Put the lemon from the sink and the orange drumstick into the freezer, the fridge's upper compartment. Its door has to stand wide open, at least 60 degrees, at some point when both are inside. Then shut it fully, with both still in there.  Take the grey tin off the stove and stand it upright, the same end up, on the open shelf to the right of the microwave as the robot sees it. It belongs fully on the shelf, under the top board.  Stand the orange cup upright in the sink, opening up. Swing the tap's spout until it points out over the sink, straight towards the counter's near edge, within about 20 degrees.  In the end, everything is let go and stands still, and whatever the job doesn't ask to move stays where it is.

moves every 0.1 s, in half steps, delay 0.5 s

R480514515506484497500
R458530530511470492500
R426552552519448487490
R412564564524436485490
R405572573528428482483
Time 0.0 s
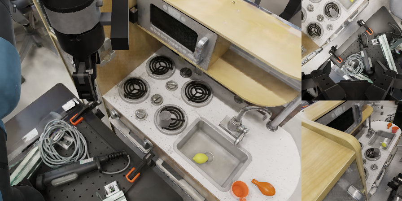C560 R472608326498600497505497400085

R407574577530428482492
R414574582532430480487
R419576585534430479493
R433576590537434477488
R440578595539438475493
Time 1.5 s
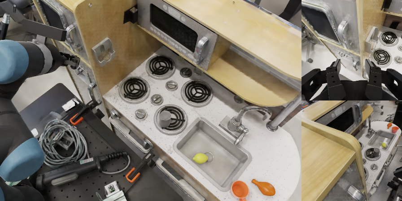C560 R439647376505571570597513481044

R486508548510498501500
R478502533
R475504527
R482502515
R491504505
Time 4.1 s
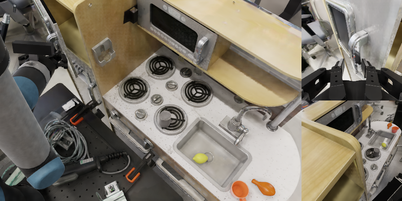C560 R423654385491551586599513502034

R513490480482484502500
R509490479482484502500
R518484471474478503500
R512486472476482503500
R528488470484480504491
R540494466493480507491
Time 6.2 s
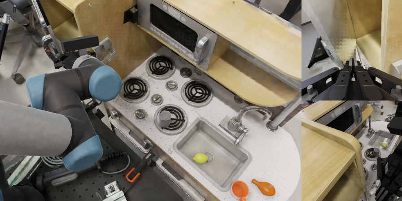C560 R432655382445547569583525549001

R408532504498480500499
R409532514498478500499
R412532518498478502499
R422530520500480502499
R432526519500484500499
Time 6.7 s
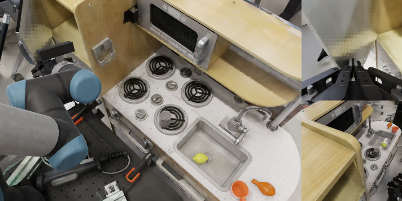C560 R412661379435547560575525561001

R459516513500492500499
R483506506
hold
hold
hold
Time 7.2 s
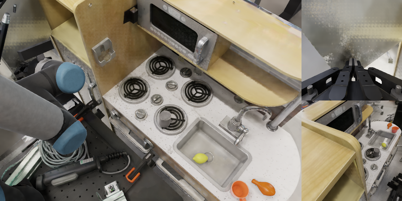C560 R394667383427547549564525572001

hold
R530494498497506494514
R560488496495514491507
R604482490490526485520
R625482485486534486509
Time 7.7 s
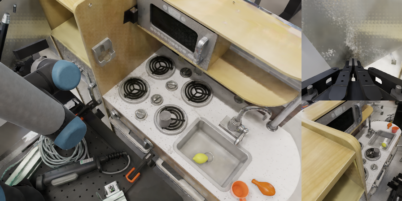C560 R391668384426547548563525573001

R644488477476540489523
R649496470471542496517
R653504464468546500521
R655508463468546502511
R652514460466548503518
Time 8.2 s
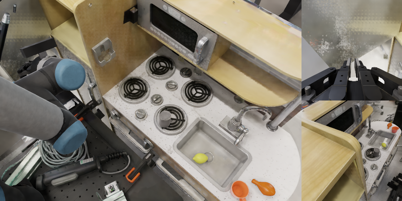C560 R404666383434553553572524565012

R654520457466546503509
R651528452466548501516
R649534452466546501508
R644544449466546501513
R644550447466546501506
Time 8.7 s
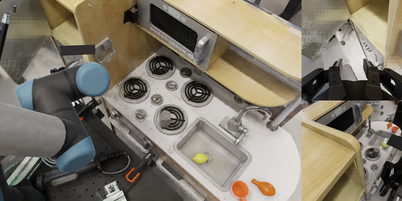C560 R438666376455568558589534530041

R640556443466546501508
R637560441466544501500
R633566440466544501500
R631572438466544501500
R627576439468544500500
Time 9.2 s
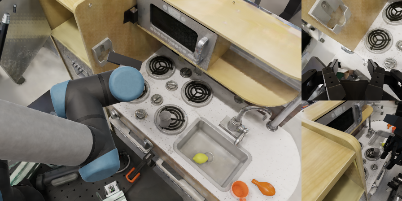C560 R474675364476584549592536482063

R625580439468542500500
R623584439467542498500
R621586440466542501500
R619588440468544500500
R619588442468544500500
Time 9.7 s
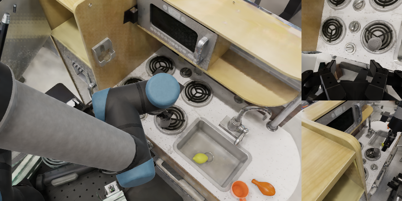C560 R504690350490595531578526443066

R611588443467542498500
R606584446468540500500
R577564459476530499500
R557546470484522500500
R524522485494510501500
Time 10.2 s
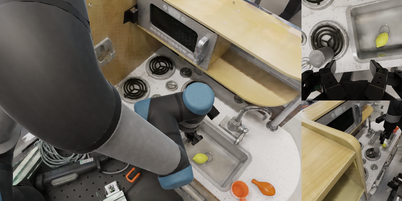C560 R532709337497600507554508416066

R511512492
R498504498
hold
hold
hold
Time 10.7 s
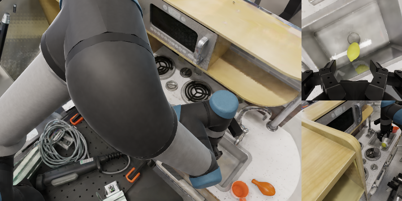C560 R549722329498600491535492407066

R498526498
R497550496
R497568494
R497570494
R499564494
R499558496
R501546496
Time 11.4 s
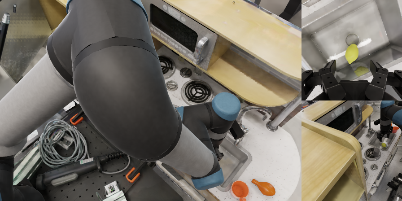C560 R549726328497600491534492406066

R501540496
R502522498500500498460
R502510498500500498460
R502500500500500500460
R500500500498500500460
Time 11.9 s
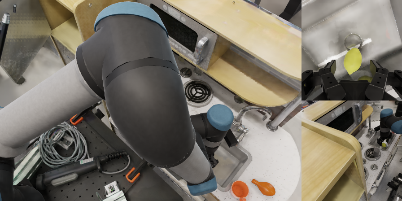C560 R548740328497600491534493406066

R500500500500500500464
R500498500500498500466
R500498500500498500466
R500500500500500500466
R500500500
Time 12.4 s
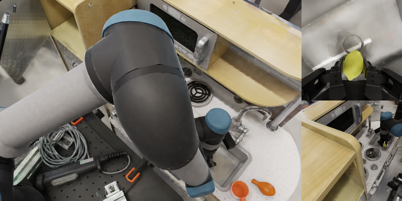C560 R548743327497600491534492406034

hold
hold
hold
hold
R500472500
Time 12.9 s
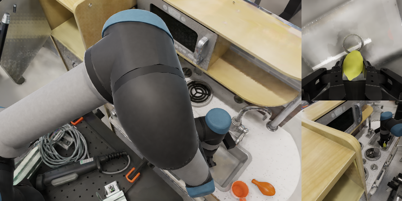C560 R548743327497600491534492406033

R500444502
R501400504
R501376506
R482362515504496497490
R463366523507492495465
R426380538513484492465
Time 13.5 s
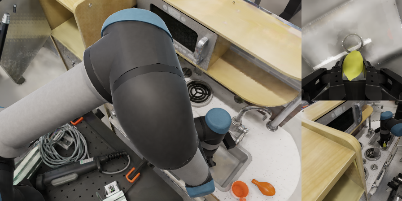C560 R548739327497600491534492406033

R404390549519480489466
R385398558520476487490
R383398558522476485490
R381402558520474485490
R381404558522474485490
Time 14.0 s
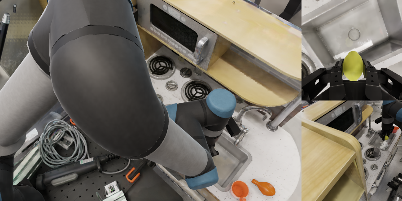C560 R542712330499600494538495408034

R377410561522474487490
R373414561522476485490
R369422562522476485490
R367428562522474485490
R363436563524474485490
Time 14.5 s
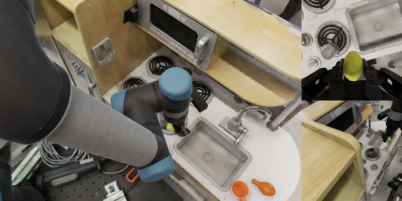C560 R514690343508599511555505416033

R361442565524474485490
R357450565524474485490
R357456565524472485490
R354466568524472485490
R354470572526472486490
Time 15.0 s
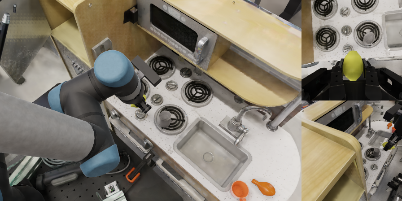C560 R488675355514595529569512429032

R358478583529468488490
R363484591531464488490
R375496607533458490490
R384504616535454491490
R410518631536450495490
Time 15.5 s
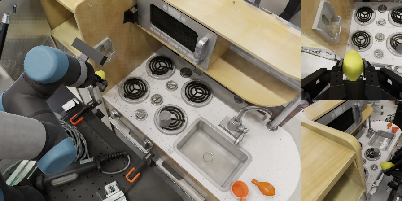C560 R452665371516584551585514449032

R428526639536450495490
R464530640527466492490
R484530635521480489490
R520524620506506487490
R539522608498520486490
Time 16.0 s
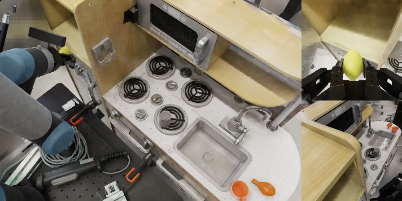C560 R425664396501567574597517484032

R554516588490534487490
R557518577488534487490
R551518564489532489490
R542520557490526489490
R526524543495516495490
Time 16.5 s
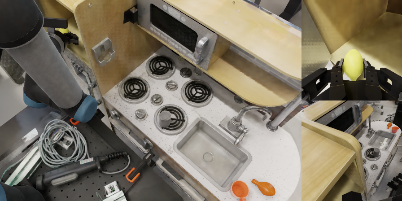C560 R424671425498558582599510495032

R517526534497508496490
R504518518
R501508508
R498500500500500500526
R498500500500500500526
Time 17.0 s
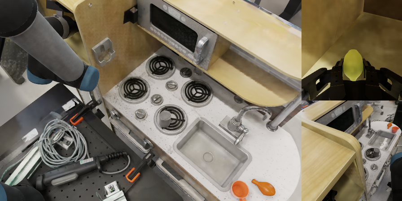C560 R435675439521563575596500473032

R498500500500500500526
R498500502500500500519
R498500502500500500507
hold
hold
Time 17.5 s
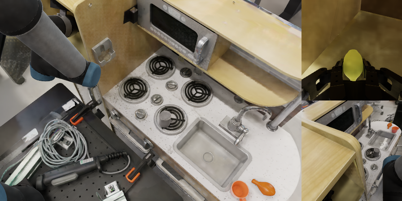C560 R436677441522563574596500472036

hold
hold
hold
hold
hold
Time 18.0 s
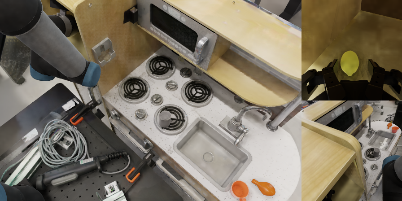C560 R436677442522563574596500472058

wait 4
R481490476505488505500
R461480453509478509500
R441466421514466512500
R436458410516464514500
R437454389512466515500
R442456381510470515500
R466464365500480512500
R485470357493488509500
R529478355481498507500
R560482357476502503500
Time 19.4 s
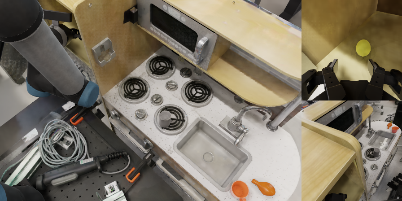C560 R423672425498557582599511495058

R597486368472506502500
R609488377472506500500
R622494389474508499500
R625500395473506497500
R632508402475508497510
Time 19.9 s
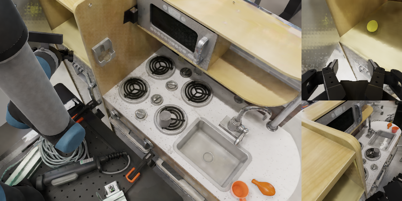C560 R423667393486564575598519502058

R635512407475506497510
R640518413480508499517
R640522417480506499508
R642526419479508497512
R643528420479508497506
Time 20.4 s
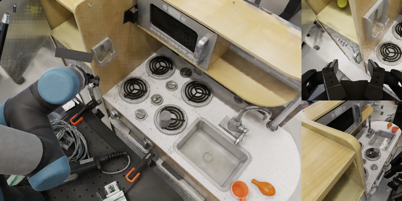C560 R450667367489579560598519492058

R641532421479508497508
R641534421480506499500
R639540421480506499500
R639542421480506499500
R637544421480508499500
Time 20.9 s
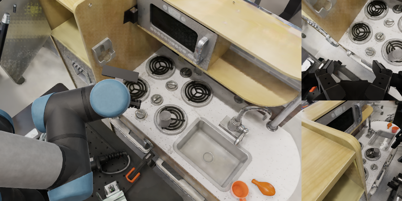C560 R481673348493589546597516483080

R639544421480508499500
R637546419480508499500
R637548419482506498500
R635548420482506498500
R637548419482506498500
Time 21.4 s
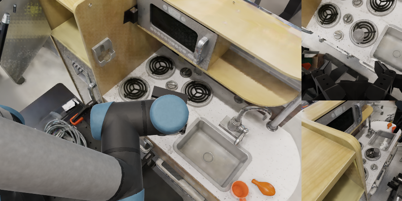C560 R510681333496594533597512477083

R634548418480506499500
R634548418480506499500
R627546421482506498500
R621544423482506498500
R589534442486504498500
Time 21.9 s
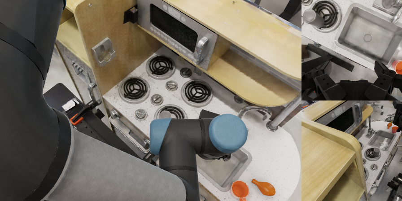C560 R544692313498599516595507470083

R563524459490502499500
R526510480
R513504488
R499500496
hold
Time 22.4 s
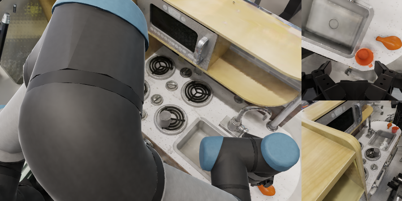C560 R572703297500600501594501465083

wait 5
R500522498
R500546500
R498566500
R498570500
R500562500
R500556500
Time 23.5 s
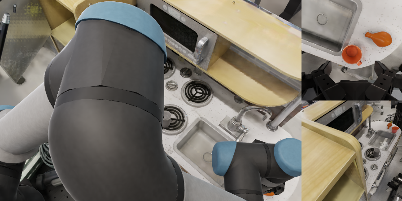C560 R575705294500600500594500465083

R502546500
R502542500
R502524500500500498460
R502510500500500498460
R502502500500500500460
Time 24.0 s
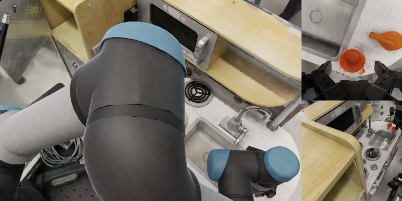C560 R575719294500600500594500465083

R502500500500500500460
R500502500500500500460
R500502500500500500460
R500500500500500500460
R500500500500500500460
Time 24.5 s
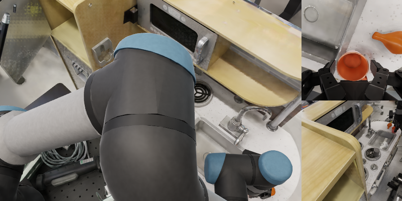C560 R575724294501600500594499465061

hold
hold
hold
hold
hold
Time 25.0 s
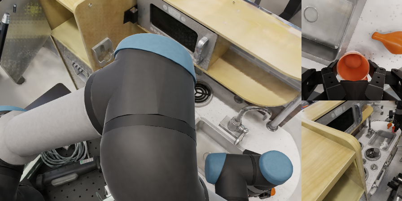C560 R575724294500600500594499465052

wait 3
R499472504
R497444508
R491436536500504500490
R484448561
R467478597502508498490
R457498617502510498490
R448534610502516498490
R447556590500516500490
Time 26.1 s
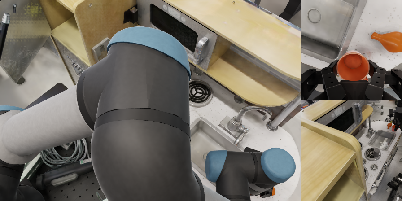C560 R574717296500600500593500464052

R447578557500516502490
R453584545498516502490
R467584527498512502490
R478580519500506500490
R489564510
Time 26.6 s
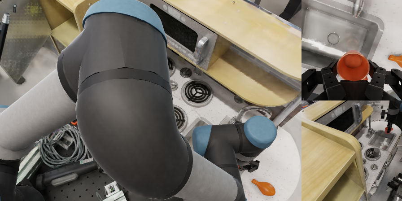C560 R565720317501600500590499456052

R495550505
R498526502
R498512502
R501500504500500500525
R500500502500500500525
